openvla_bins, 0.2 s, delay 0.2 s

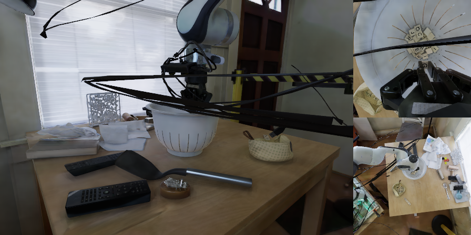R 61 -4 705, -1 98 22, -61 -18 77, 17. Camera 275, 1 -97 -23

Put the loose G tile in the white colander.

125 138 129 128 126 127 1
